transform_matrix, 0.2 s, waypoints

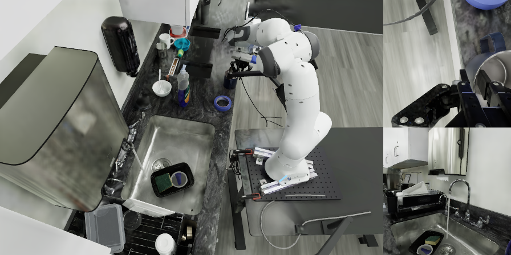R 153 -569 95, 10 25 -96, 93 -38 0, 19. Camera 469 470 1081, -1 -56 -83, -100 2 0
matrix: 0.364 0.926 0.104 0.153 0.891 -0.379 0.252 -0.569 0.273 0.001 -0.962 0.095; gripper: 0.019

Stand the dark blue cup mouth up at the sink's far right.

matrix: 0.368 0.925 0.095 0.154 0.893 -0.380 0.241 -0.573 0.259 -0.003 -0.966 0.089; gripper: 0.000
